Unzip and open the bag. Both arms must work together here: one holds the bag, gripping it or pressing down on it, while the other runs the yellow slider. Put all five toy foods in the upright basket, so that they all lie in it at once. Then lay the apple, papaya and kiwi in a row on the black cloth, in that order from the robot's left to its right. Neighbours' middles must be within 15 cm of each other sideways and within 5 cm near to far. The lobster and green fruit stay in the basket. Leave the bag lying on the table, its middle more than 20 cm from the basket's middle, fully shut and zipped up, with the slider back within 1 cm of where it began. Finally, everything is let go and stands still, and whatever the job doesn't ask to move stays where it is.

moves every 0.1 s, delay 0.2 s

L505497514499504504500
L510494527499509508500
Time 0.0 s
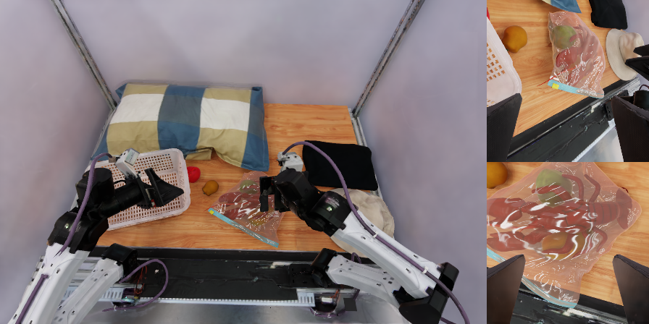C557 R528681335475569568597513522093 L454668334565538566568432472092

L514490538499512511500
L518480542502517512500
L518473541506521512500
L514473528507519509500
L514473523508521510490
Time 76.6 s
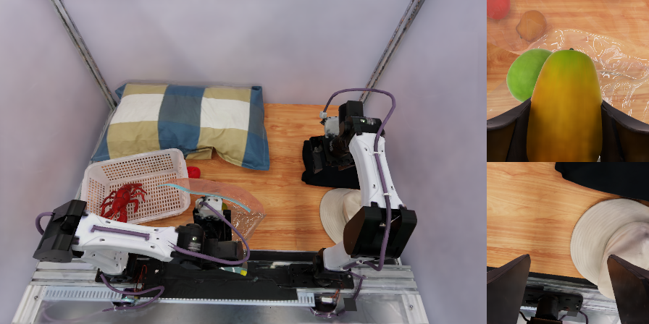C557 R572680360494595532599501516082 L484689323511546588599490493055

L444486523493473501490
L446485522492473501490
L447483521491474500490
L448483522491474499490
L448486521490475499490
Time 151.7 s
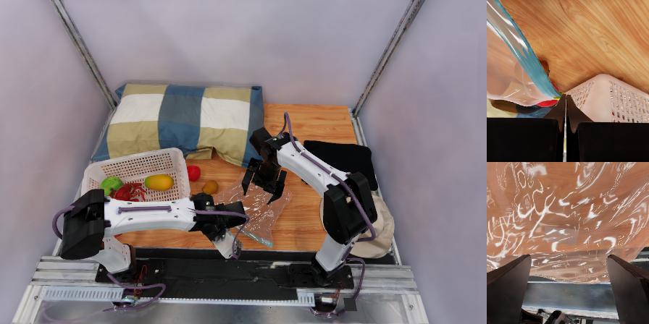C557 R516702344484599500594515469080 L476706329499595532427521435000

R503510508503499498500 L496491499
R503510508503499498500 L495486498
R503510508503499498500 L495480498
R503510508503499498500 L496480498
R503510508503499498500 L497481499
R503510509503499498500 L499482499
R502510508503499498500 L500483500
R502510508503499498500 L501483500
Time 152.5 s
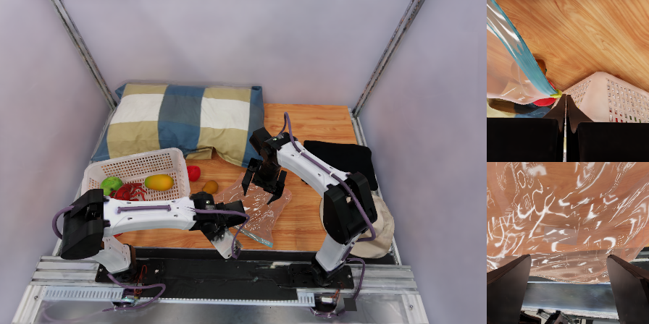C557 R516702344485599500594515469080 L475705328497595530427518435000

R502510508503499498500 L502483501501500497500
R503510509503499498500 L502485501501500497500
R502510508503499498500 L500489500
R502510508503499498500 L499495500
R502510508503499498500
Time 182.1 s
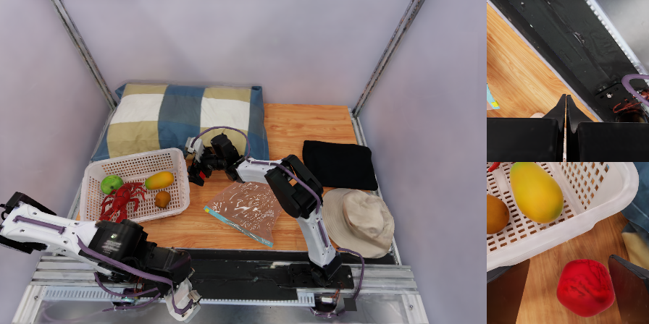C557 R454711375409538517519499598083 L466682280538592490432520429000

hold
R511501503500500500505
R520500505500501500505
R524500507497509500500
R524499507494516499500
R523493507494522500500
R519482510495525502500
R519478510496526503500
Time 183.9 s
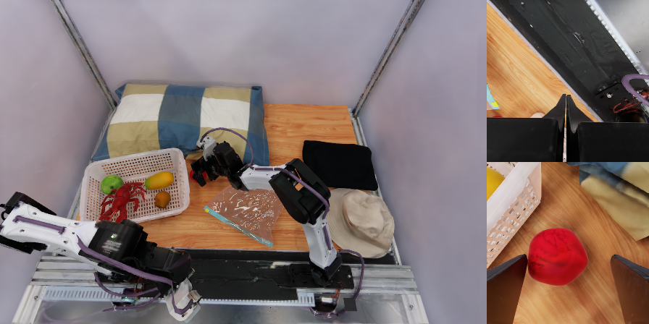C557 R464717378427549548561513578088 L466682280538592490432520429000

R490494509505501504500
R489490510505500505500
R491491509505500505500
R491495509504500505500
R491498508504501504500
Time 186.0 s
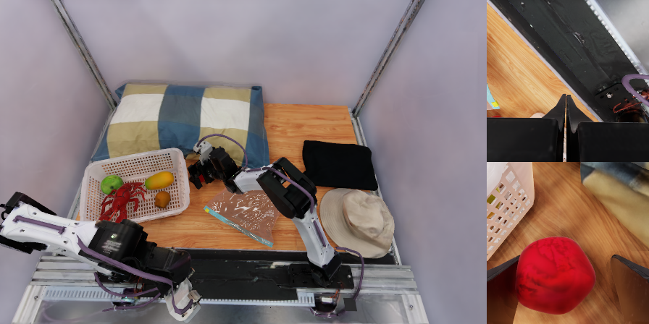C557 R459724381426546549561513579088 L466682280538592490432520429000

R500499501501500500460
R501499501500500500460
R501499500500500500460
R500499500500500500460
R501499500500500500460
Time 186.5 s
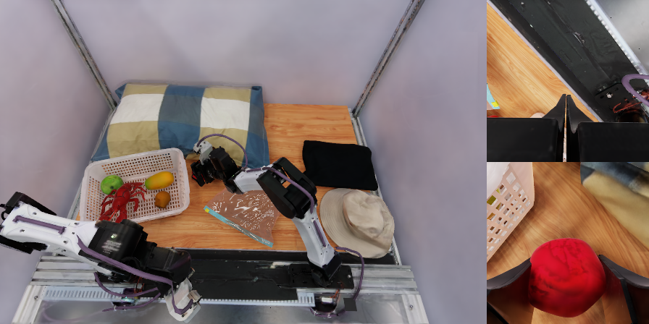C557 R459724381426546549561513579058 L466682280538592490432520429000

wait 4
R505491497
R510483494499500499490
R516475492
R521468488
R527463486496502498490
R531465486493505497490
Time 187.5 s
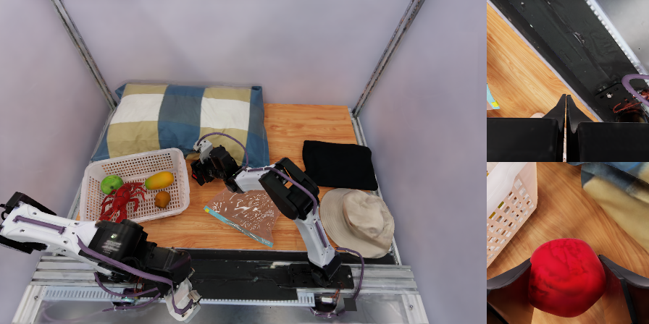C557 R460720380426545550561512579058 L466682280538592490432520429000

R531465484489510496490
R530465482486515495490
R518465482485519495490
R505463484484522496490
R485467483486522498490
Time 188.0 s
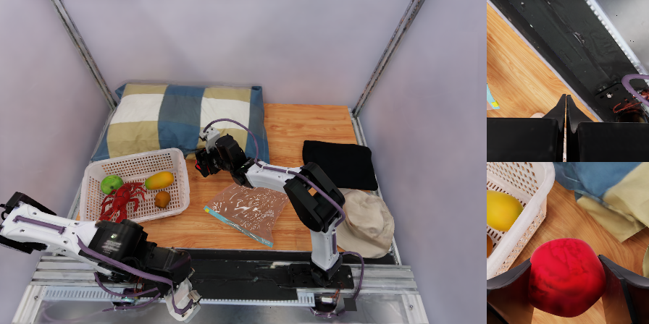C557 R467700378430546555567516573058 L466682280538592490432520429000

R474475480487521499490
R481490481488518497490
R480506484487518496490
R479519487487519495490
R481524489488518495490
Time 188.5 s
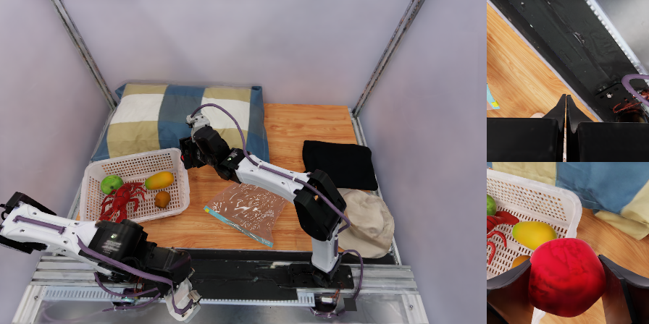C557 R457682373439548563578525557058 L466682280538592490432520429000

R475524484489517496490
R473521483490517498490
R476517487492516498490
R474522486492516499490
R476529485492517498490
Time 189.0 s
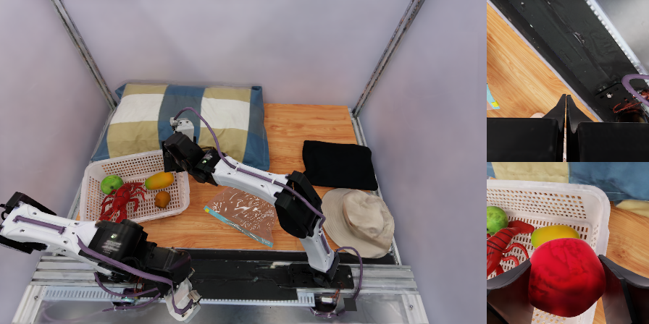C557 R444684369449554567586531541058 L466682280538592490432520429000

R480529487493516498490
R480536486493517498490
R481540485493517498490
R484536489494516498490
R491535493495510497490
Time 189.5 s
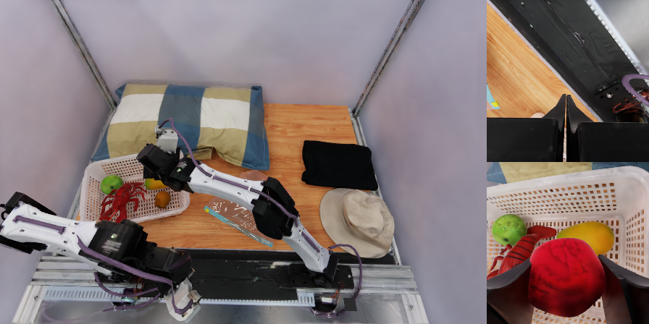C557 R430689364456556570589537526058 L466682280538592490432520429000

R499532496497504494490
R503529499498501494490
R502528500499501494490
R501532501499501494490
R499536500499501494490
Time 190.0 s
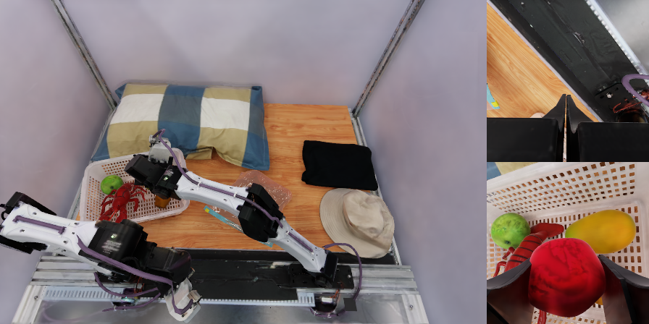C557 R424697362460559571590539518058 L466682280538592490432520429000

R500529500499501495490
R499524500499502496490
R498519499500502497490
R497517499500502497490
R500517498500502497490
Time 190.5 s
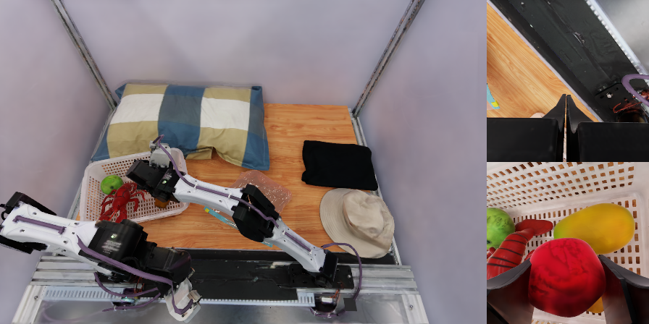C557 R424705362463561570592536518058 L466682280538592490432520429000

R500518498499502496490
R501518497499502496490
R499519496499502496490
R502522495499502495490
R503521494499502495490
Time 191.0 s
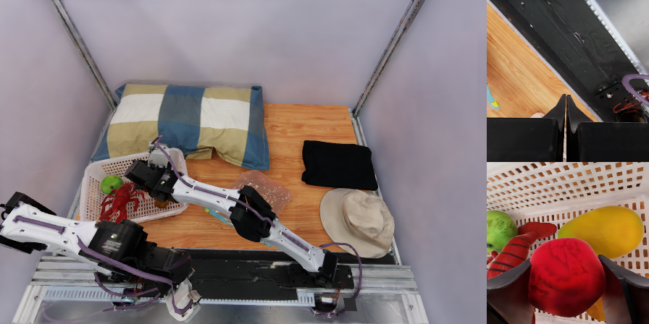C557 R422707363462561570591537517058 L466682280538592490432520429000

R504518494499502494490
R505515495500502495490
R505515496500502495490
R507515496499502494490
R507515496499502494490
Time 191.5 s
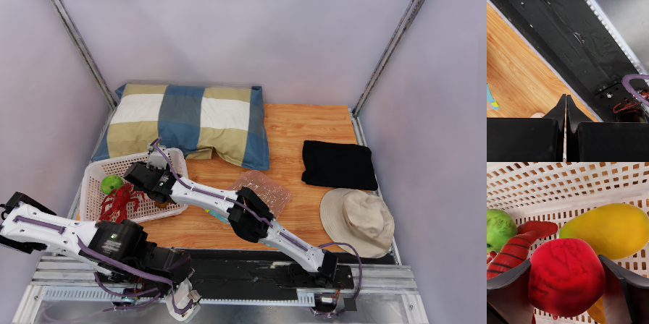C557 R420709362462561570591537517058 L466682280538592490432520429000

R507515496499501495490
R505512497500501496490
R504506499
R504505500
R504505500
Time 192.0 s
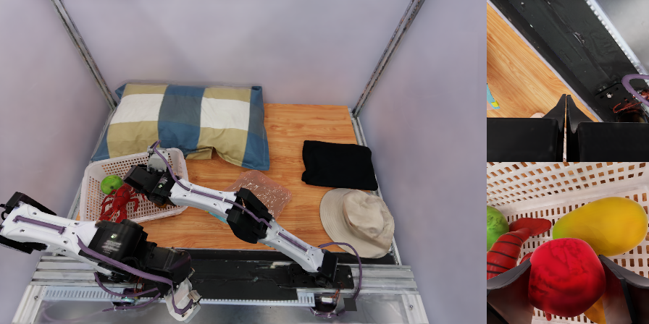C557 R421711361465562570593534516058 L466682280538592490432520429000

R503504500
hold
R499497501
R499496501
R499497501
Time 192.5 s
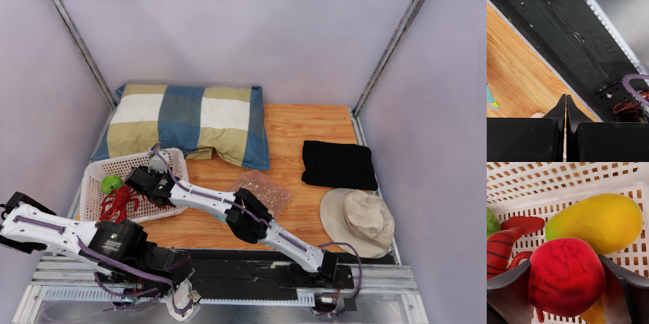C557 R422713361467563570593532516058 L466682280538592490432520429000

R499496501
R499497500
R499497500
R499497501
R499497500
R499497500
R500497501500500500531
R499497500500500500531
R499497500500500501530
R499497500
R499497501
R499497501
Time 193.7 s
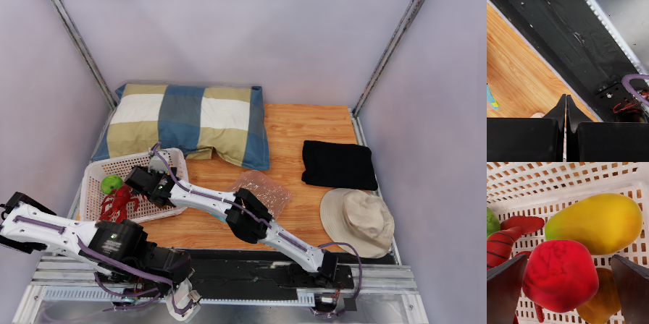C557 R422713361467563570593532516088 L466682280538592490432520429000

R499497500
R499497500
R499497501
R499497500
R499497500
R499497500
R499497500
R499497500
R499497501
R499497500
R499497500
R499497500
R500498500
R499498500
R499492500
R500485500
R504473501
R511468500
R517464500499500497500
R520457499499499497500
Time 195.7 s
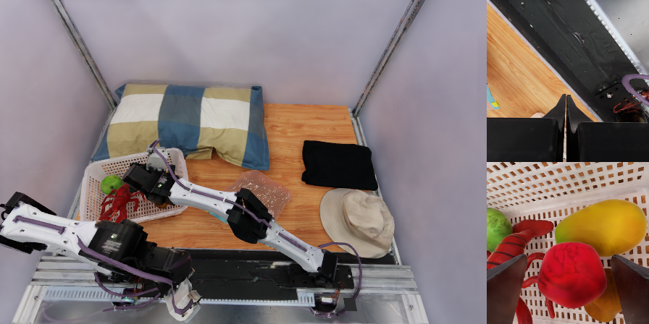C557 R421709361465561571593535516088 L466682280538592490432520429000

R515465499
R513479500
R510494501499499497500
R508506500498499495500
R507508500498499495500
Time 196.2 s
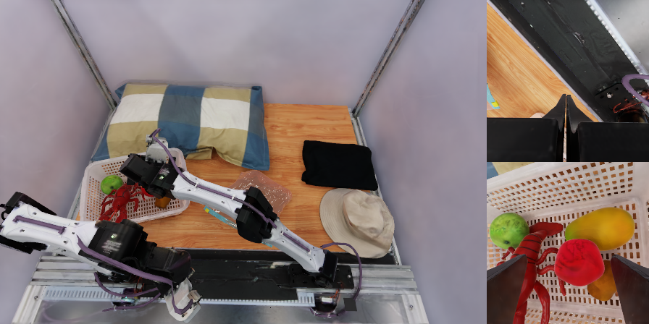C557 R424695361464560571592536516088 L466682280538592490432520429000

R507508500498499496500
R505507500499499497500
R504506501499499497500
R503506500500499497500
R502506499
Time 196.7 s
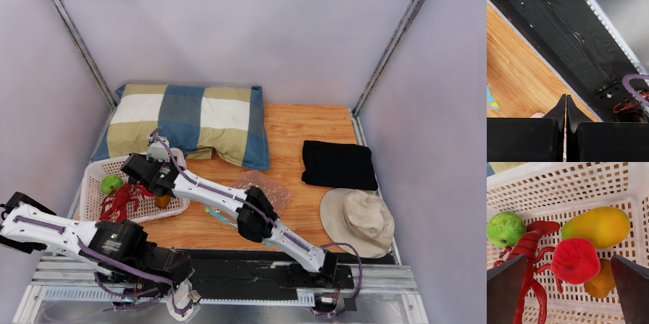C557 R425695361465562570592535515088 L466682280538592490432520429000

R501504499
R500504499
R500503499
hold
hold
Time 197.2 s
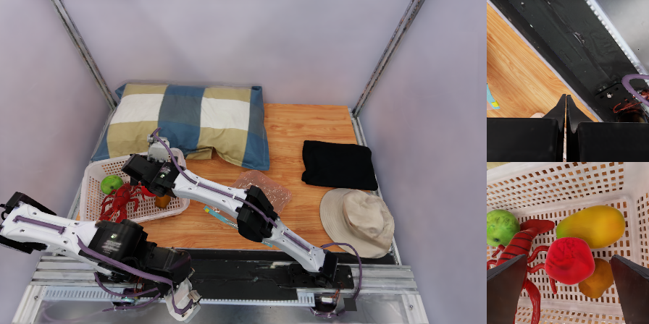C557 R426697361466563570593532516088 L466682280538592490432520429000

R499498500
R498497500
R498497500
R494507499
R491517498
R488525498
R488531498
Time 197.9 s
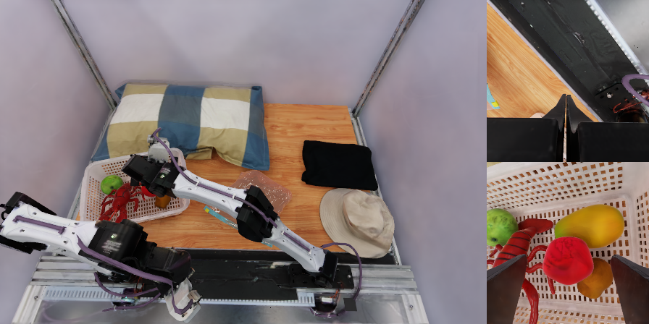C557 R426698361466563570593532516088 L466682280538592490432520429000

R487531497
R488536496
R490541495
R492541496499501497500
R494536497499502497500
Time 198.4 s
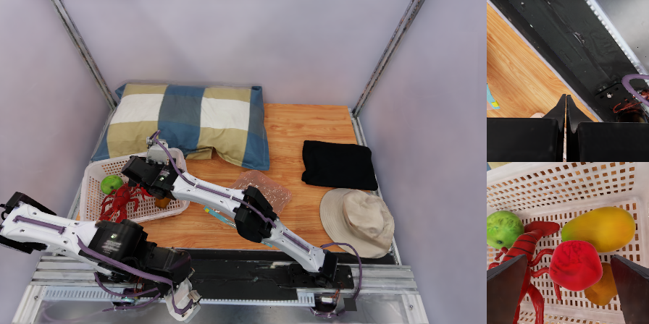C557 R423700361464561570592535517088 L466682280538592490432520429000

R494533498499502498500
R494531498499502498500
R493530497
R493529497
R493525497
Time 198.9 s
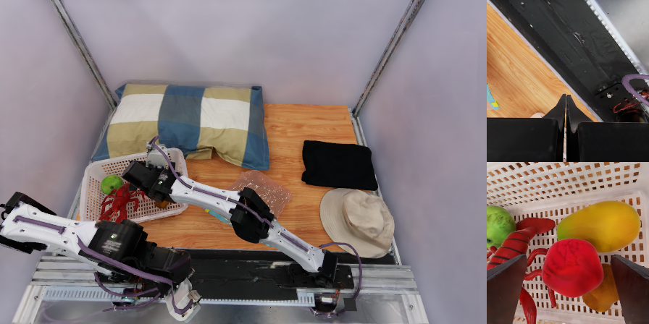C557 R422706361465562570593533517088 L466682280538592490432520429000

R493522498
R494520498
R495521498
R495519498
R495517498
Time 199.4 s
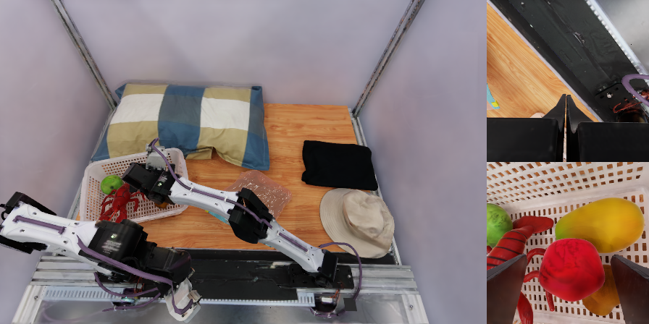C557 R422708361465563569593533517088 L466682280538592490432520429000

R496514498
R497508499
R498498501
R498492503
R498492503
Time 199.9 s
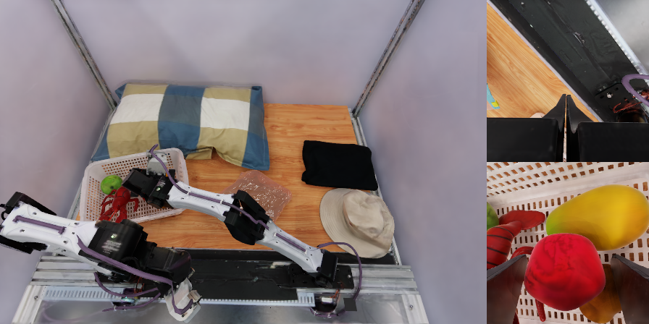C557 R421715359467564569594531516088 L466682280538592490432520429000

R500495502
hold
R502501500
R502501500
R502501500
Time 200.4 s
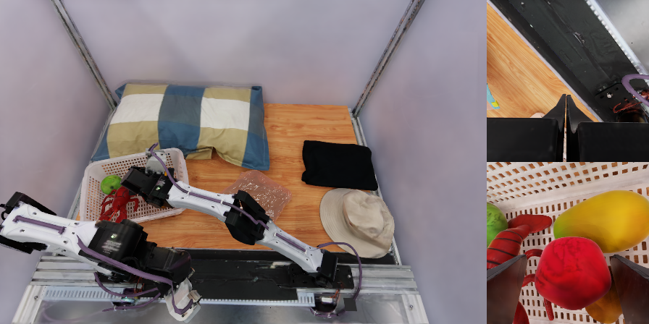C557 R420713360466562570593533516088 L466682280538592490432520429000

R502501500
R502501500
R503503500
R504505499
R504505499500500499492
R503502499500500499492
R501493500500500501494
R501492500
R501492500
R501492500
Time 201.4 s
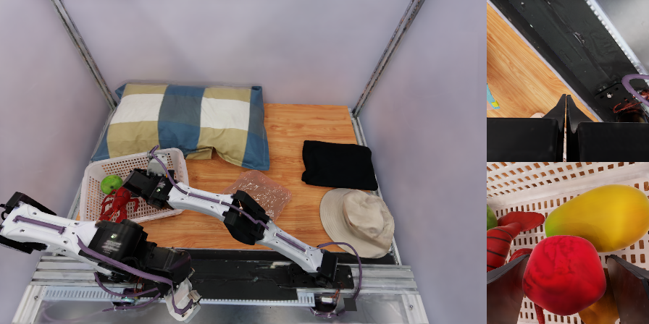C557 R421716360467563570594532515081 L466682280538592490432520429000

R501492500500500501460
R501493500500500501460
R501493500500500501460
R500493500500500501460
R499494500500499501460
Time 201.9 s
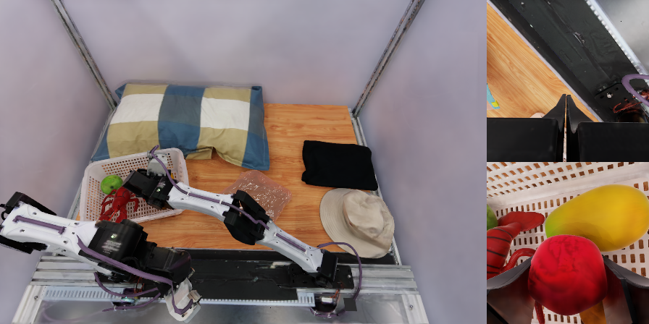C557 R421716360467564570594532515059 L466682280538592490432520429000

R499496500500499501460
R499498500
hold
R498501499
R498502499
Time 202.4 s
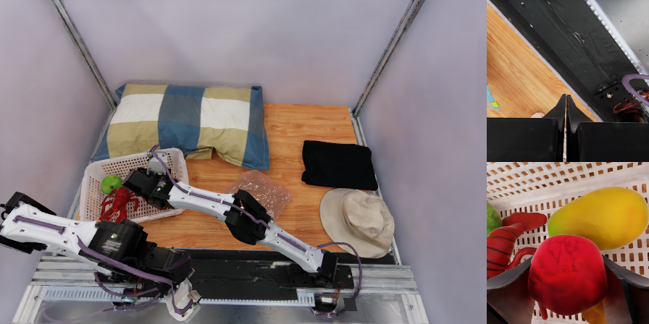C557 R421714360467563570593532515059 L466682280538592490432520429000

R498502499
R499502500
R499502499
R500502500
R500503500
R501502500
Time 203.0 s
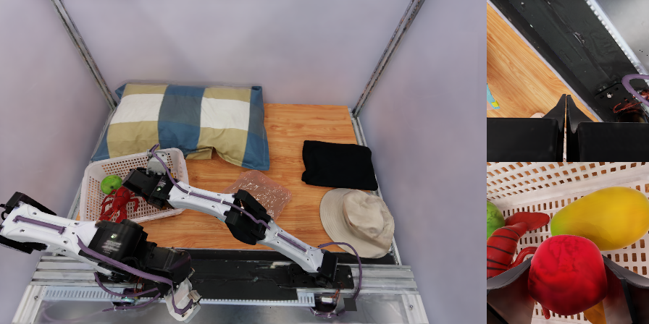C557 R421714359466563570593533516059 L466682280538592490432520429000

R501502500
R501502500
R501502500
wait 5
R504491499
R509482498500500499490
R512472498
R513461498
R514458497
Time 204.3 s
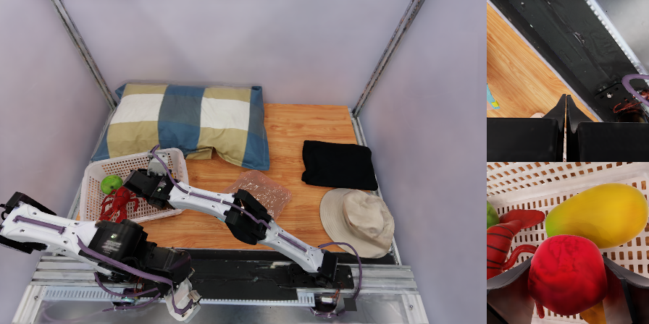C557 R422714359466564569593532516059 L466682280538592490432520429000

R515462496
R521468497498500496490
R526473499497500494490
R535474503496500494490
R542471507496500495490
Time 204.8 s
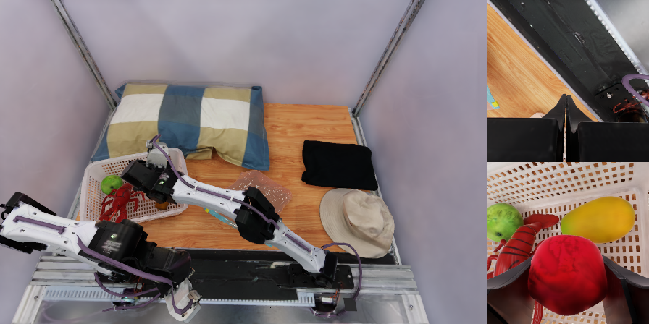C557 R425699358464562570592534517059 L466682280538592490432520429000

R542474508496500495490
R544480509496500495490
R543490509496500493490
R541502506495499491490
R542503508495499491490
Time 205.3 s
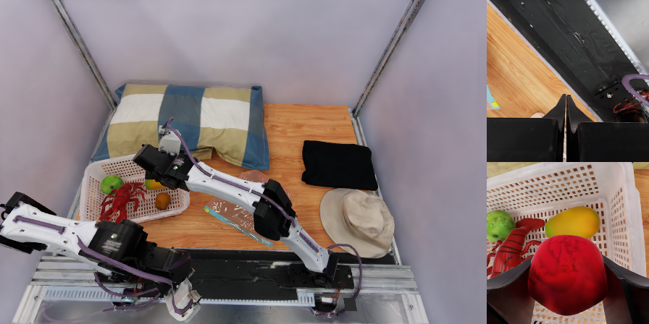C557 R438687361467565569593532515059 L466682280538592490432520429000

R544501509495499492490
R549499510495500492490
R537497507496500494490
R536496507497500495490
R537499505497499495490
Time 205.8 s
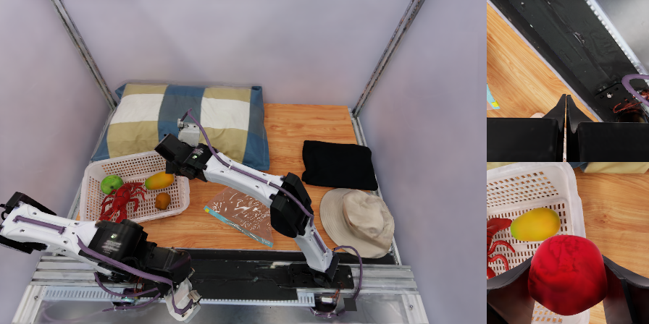C557 R454686366473570566596526513059 L466682280538592490432520429000

R545504506497499493490
R533501505498499495490
R533496510499500497490
R533496510
R541500510499500497490
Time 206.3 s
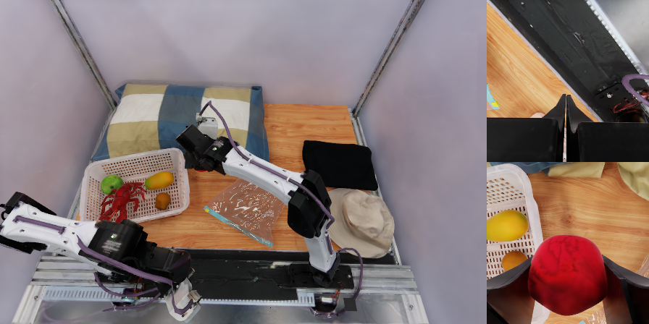C557 R469685369477573564597521511059 L466682280538592490432520429000

R531499508
R530496511
R529497510501500499490
R537500510
R529500509
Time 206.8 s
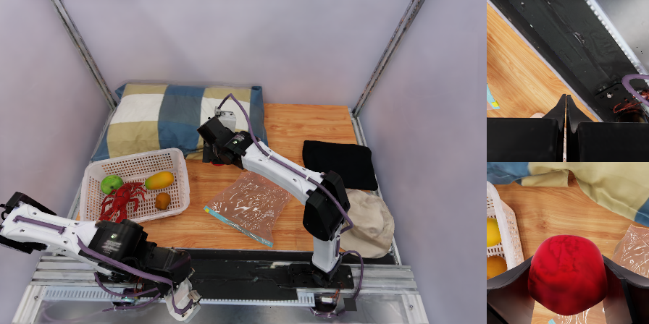C557 R483683372480573565598519510059 L466682280538592490432520429000

R530499512501500499490
R530499512502500500490
R537503512502500499490
R528502509
R529500513
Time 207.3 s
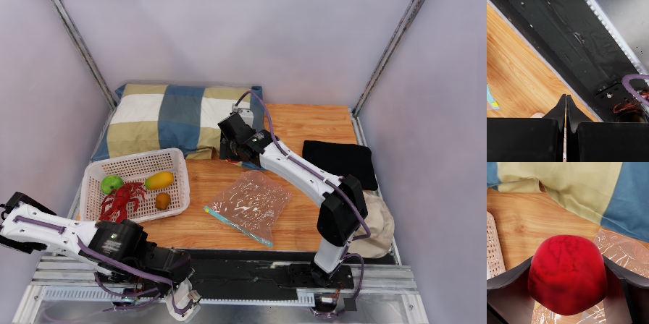C557 R497682375482573566598517508059 L466682280538592490432520429000

R528501514503499500490
R535505514503499499490
R528505511
R528503514503500500490
R526503516504499500490
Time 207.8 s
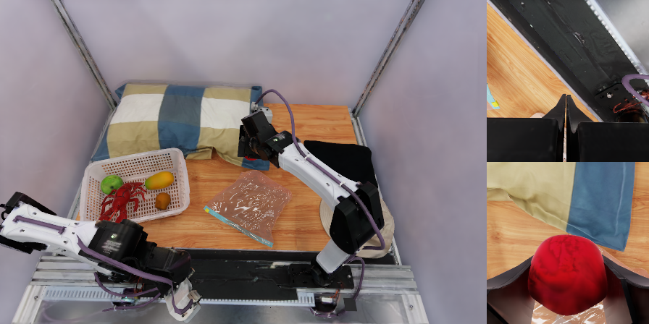C557 R512683379485572568599515506059 L466682280538592490432520429000

R533508517504499500490
R527507515
R527506515504499500490
R526506516505499500490
R532509518505499499490
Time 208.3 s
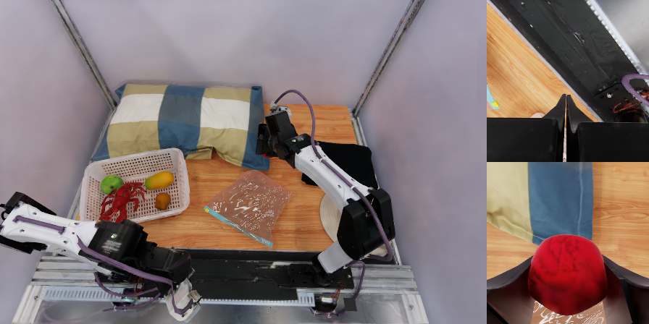C557 R526684383488570571599514503059 L466682280538592490432520429000

R526507516504499499490
R527507517505499499490
R526508516506498500490
R532511517507499500490
R526508515506499500490
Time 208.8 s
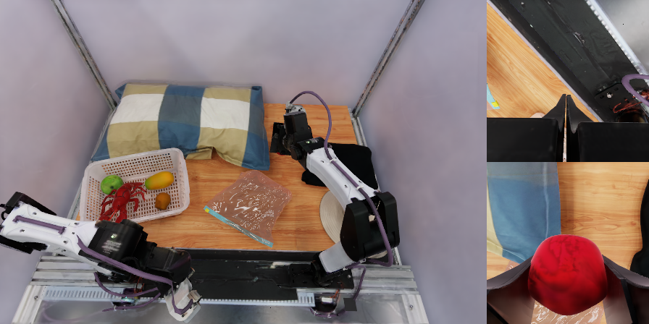C557 R538687387490567574599512502059 L466682280538592490432520429000

R526507517507499500490
R526506517508498499490
R532510517509498499490
R527508514507499499490
R527508514508499499490
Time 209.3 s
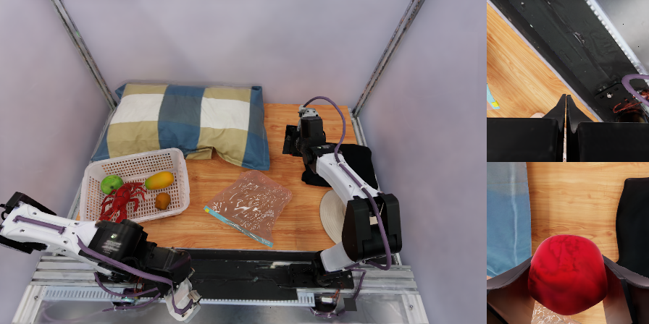C557 R551692391493563578599510501059 L466682280538592490432520429000

R526507515509498499490
R532512516510498499490
R527510513508498500490
R527512514508498499490
R525516515508497499490
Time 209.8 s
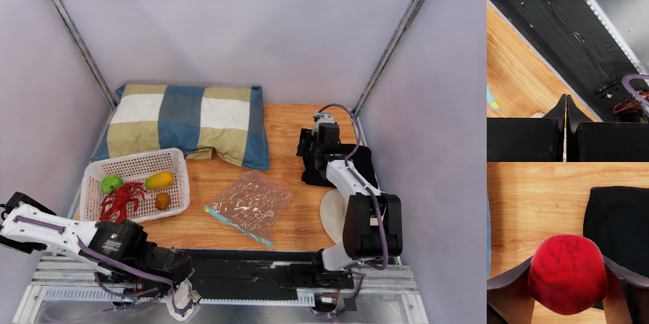C557 R565696393497557582600508498059 L466682280538592490432520429000

R531523515508498499490
R528523512506498499490
R520528509503499499490
R508528508502498500490
R504532507501498500490
